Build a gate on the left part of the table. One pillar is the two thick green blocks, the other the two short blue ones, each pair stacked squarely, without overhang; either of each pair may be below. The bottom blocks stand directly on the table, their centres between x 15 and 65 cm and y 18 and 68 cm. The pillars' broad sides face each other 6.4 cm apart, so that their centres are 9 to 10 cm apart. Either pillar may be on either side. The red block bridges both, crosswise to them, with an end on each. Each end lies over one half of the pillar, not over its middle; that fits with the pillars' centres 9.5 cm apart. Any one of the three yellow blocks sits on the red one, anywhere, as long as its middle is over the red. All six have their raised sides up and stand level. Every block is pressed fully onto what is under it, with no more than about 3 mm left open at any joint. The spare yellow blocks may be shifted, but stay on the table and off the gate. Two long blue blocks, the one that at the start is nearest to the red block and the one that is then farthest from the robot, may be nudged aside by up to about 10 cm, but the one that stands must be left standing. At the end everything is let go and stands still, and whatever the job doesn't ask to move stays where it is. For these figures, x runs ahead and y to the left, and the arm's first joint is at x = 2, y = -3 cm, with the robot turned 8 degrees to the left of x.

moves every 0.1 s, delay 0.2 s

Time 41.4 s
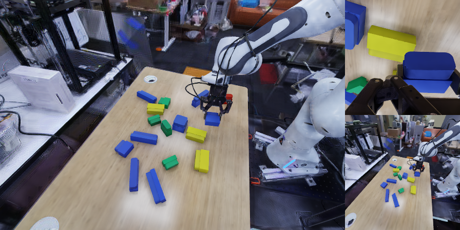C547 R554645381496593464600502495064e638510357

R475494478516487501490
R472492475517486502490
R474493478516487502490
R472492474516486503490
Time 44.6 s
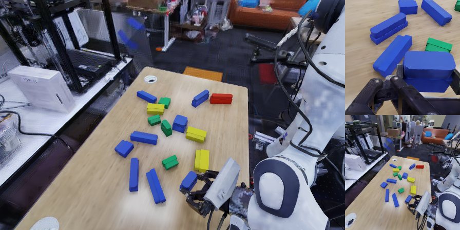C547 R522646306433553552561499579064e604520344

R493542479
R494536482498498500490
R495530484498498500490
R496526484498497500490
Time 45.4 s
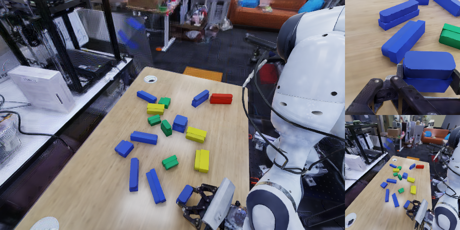C547 R521659303432551553560497580064e589531340

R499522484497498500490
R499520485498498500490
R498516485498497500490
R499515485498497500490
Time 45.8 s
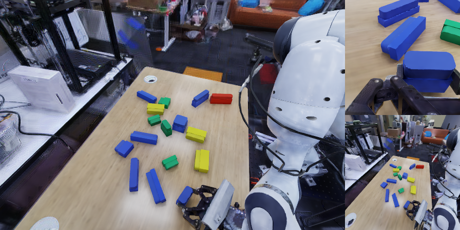C547 R521662303432551553560498580064e588532339

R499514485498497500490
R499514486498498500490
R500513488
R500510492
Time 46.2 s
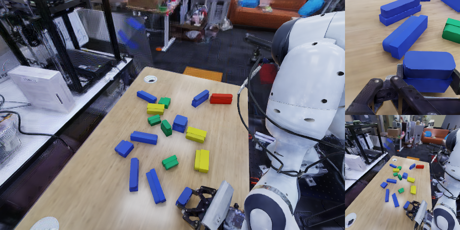C547 R520663302431551551559498581064e587534339

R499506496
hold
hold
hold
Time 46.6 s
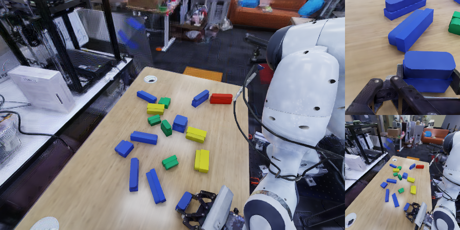C547 R520665300430551551558499581064e585536338

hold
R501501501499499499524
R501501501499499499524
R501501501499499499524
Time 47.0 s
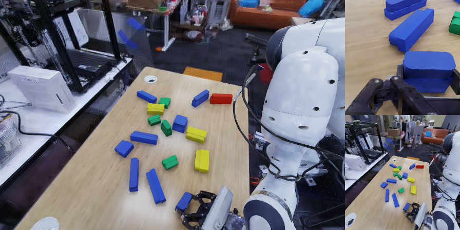C547 R520665299430551551559499581064e585536338

R501500501499500499519
R501498501500500500507
R501497501
R501497501
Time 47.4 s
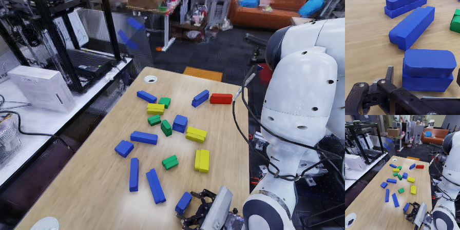C547 R520666299431552550558499581087e585536338

R501497501
R501497501
R501497501
R501497501
R501497501
R503496499
R505495498
R509491495
R512487494
R515477493
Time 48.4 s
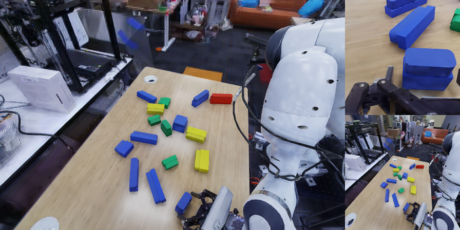C547 R521666299430552550558500582087e585536338

R518468494
R516454496
R513444499
R502439508502501496493
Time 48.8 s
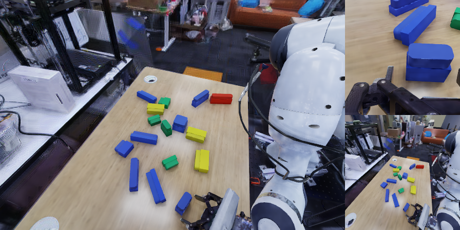C547 R524662295430553548557501582087e588533338

R493439516501501492493
R482449525499502488493
R475457531498502486500
R474467531498502486500
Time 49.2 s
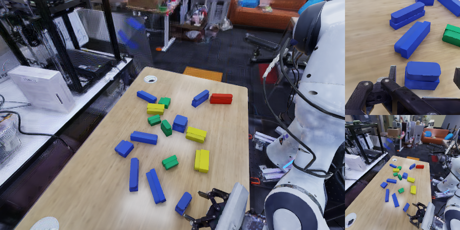C547 R523646296434557549558497581080e600523341

R473474530497502485500
R472477527496502485500
R468478525494501484500
R473481516495501488500
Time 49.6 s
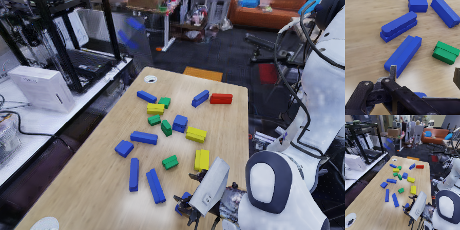C547 R516638307444566550559490580080e609517346

R470481516494501489500
R469482517494501488500
R466482520492500486500
R470484515493500489500
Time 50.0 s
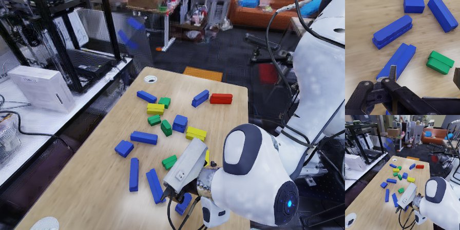C547 R508635314454575548558485580080e610516349

R468486517492500489500
R467489517491500487500
R463491519490500485500
R466494513491500488500
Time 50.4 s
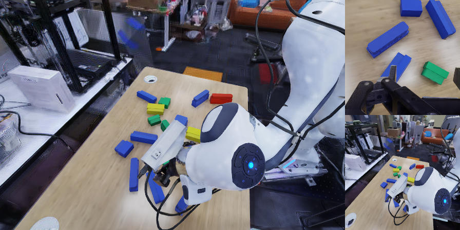C547 R501631321462581545557483580080e609516352

R463499514490500488500
R463504515489500486500
R460504518487500484500
R466504513489500487500
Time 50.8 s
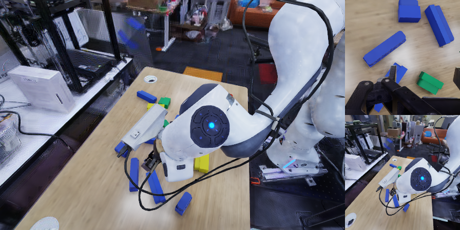C547 R492628329471588539555482582080e605518357

R464506515488500487500
R464508515487499486500
R461509519486499485500
R466507514488499488500
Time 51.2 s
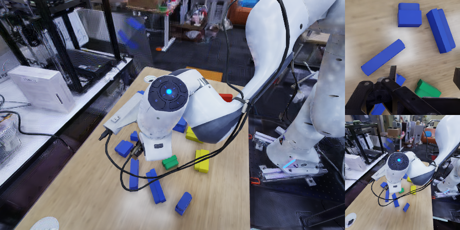C547 R483628337481593531552483583080e597523363

R465511514487499488500
R464513514486499487500
R461514517484499486500
R467512512486499489500
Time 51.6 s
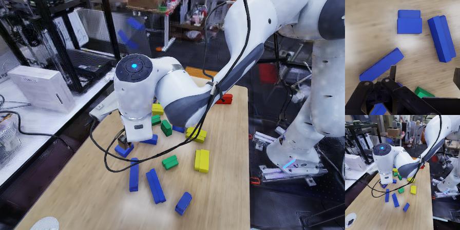C547 R475629343488596524550485585080e590529368

R465517513485499490500
R465520513485498489500
R466520513485498489500
R466527511485498490500
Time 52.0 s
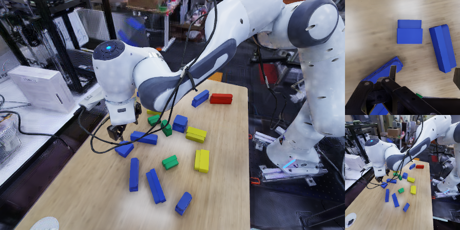C547 R466631351497599514549490587080e582539373

R468534508485499491500
R476531500488499493500
R484533494491499494500
R491532489494499496500
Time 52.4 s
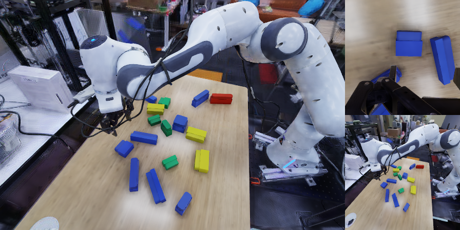C547 R458636358504600504547495588080e573551375

R496530488495498496500
R498522489496498497500
R498520491497498498500
R497519491497499498500
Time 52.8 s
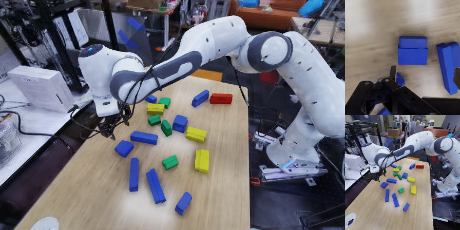C547 R456644358507600499547497588081e569559375

R496519491497499499500
R496520491497499499500
R496521491497499499500
R497521491497499499500
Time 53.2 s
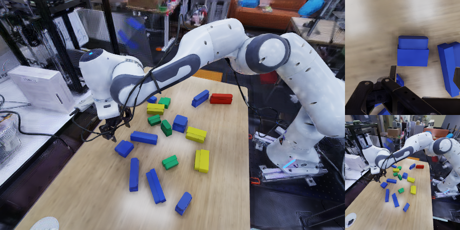C547 R456647358508600499547497588081e569561375

R497520491497499499500
R497518491497499499500
R497515491
R498513491
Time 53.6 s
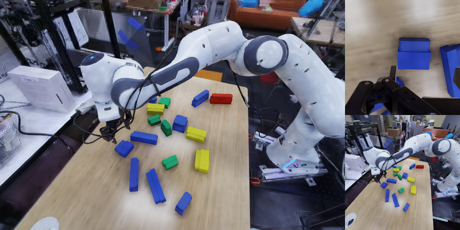C547 R456650358508600498548498588081e568562375

R497511491
R497510491
R498510491
R498510491
R497509492
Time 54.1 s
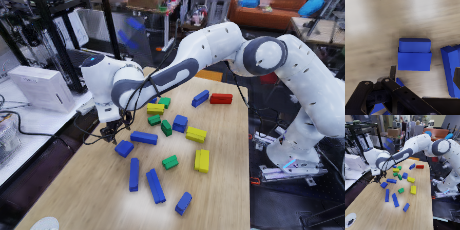C547 R456651358508600498547498588081e568563375

R497506494
R497503497
R498500500
R499499501
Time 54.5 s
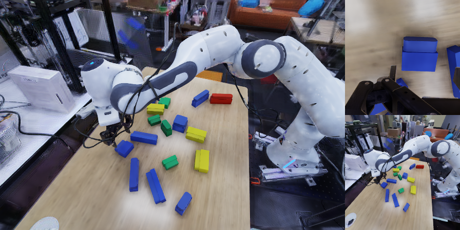C547 R456654355509600497546499589081e567564374

R500498501
R502499501
R502499500
R503500500
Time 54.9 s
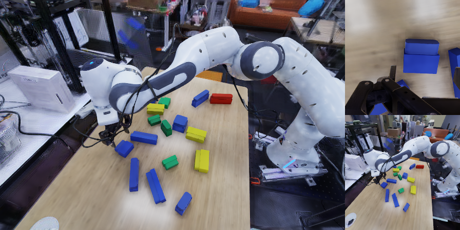C547 R455653356508600496547500588081e567565374

R503500500
R503500500
R503500500
R503500500
R502500500
R502499500
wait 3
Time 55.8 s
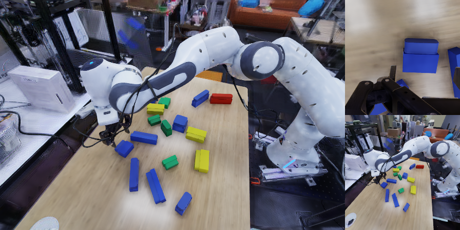C547 R455653356509600496547499588081e567565374

R501503499
R501507499
R502516499
R502525499
R501531499
R498532499501501502500
R497525500501501503500
R496520500501501503500
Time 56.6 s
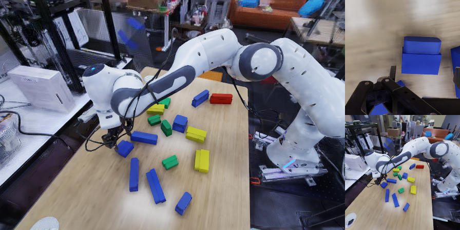C547 R457660355511599496546499589081e566567374

R496516501502501503500
R496513501502501502500
R496513501502501502500
R495513501502501503500
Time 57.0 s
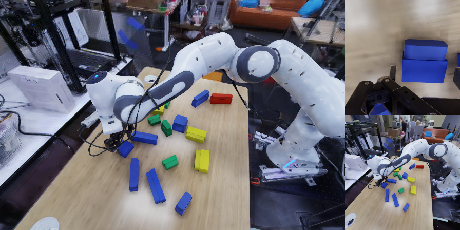C547 R458665355511599496546499589081e566568374

R495514501502502503500
R495512502502502503500
R495511502502502503500
R495510502502502503500
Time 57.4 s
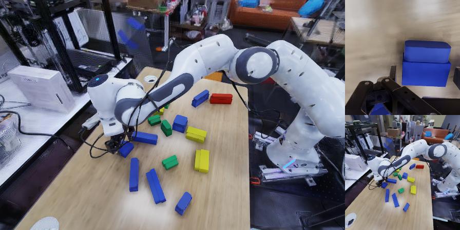C547 R458667355511599495546499589081e566569374

R495508501502501503500
R495507502502501502500
R495506502502501502500
R495505502502502502500
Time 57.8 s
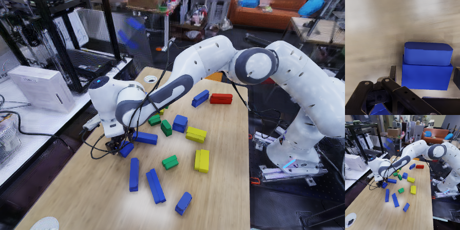C547 R458669354511599495546499589081e565570375

R495504502502502502500
R494504502502502503500
R495504502502501502500
R496503502
R498502501
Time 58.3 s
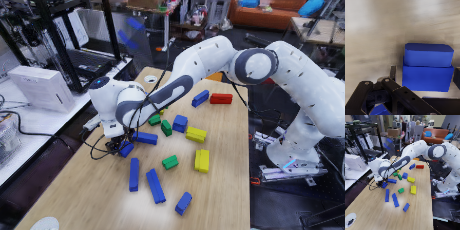C547 R457669355509599495547500588081e565570374

R498501501
hold
hold
hold
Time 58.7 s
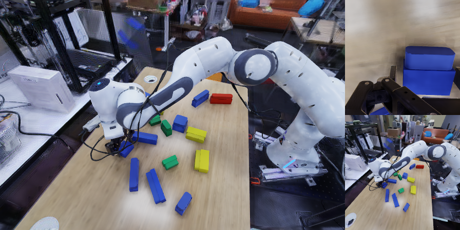C547 R457670355509600497547499588081e565570374

hold
R499499501500500500460
R499499501500500500460
R499499501500500500460
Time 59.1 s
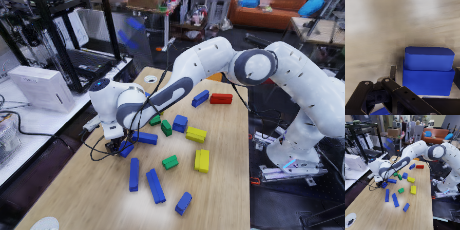C547 R457670355509600497547499588080e565570374

R500499500500500500460
R501500500500500500460
R501500500500500500460
R501500500500500500460
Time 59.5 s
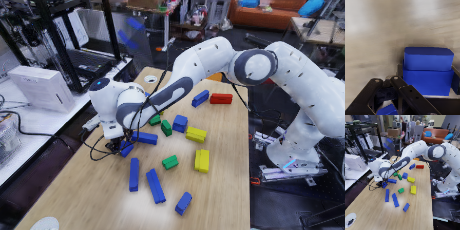C547 R457670355509600497547499588064e565570374

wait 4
R501495500
R501490500
R501478500
R501465500
R505451497502500501490
R512442494503500501490
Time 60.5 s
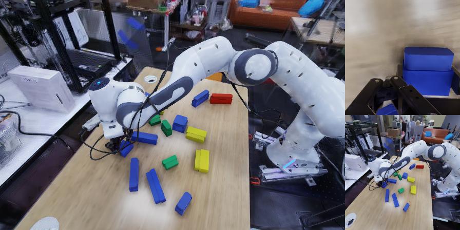C547 R456669355508600497547499588064e565569374

R526442487507501502490
R541447481511501503490
R552458479515501504490
R557467479517500506490
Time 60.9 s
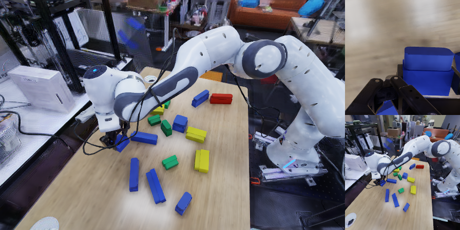C547 R456653352503600502548497588064e569559372

R558475482518500507490
R559479485517501508490
R557480487517501510490
R554479487517501510490
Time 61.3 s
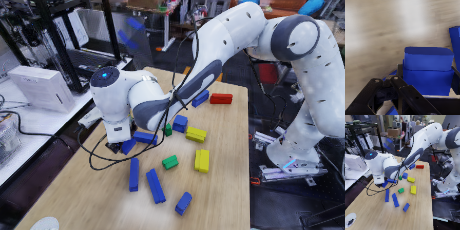C547 R467644343495598517549488586064e578542368

R554478486517501511490
R553478486517501512490
R550478488516501513490
R549479488516501514490
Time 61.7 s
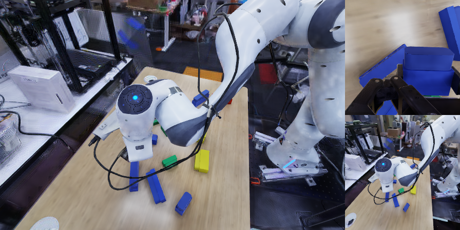C547 R480640336485594531552480583064e589530362

R548480489515501515490
R545481490514500515490
R545482488513500515490
R545482486513500516490
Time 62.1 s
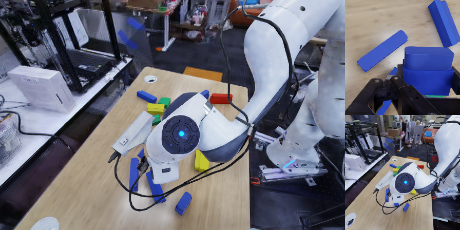C547 R490637330474587543554477581064e597523356

R542483487512500516490
R542484485512500516490
R543484485513500517490
R540484485513500517490
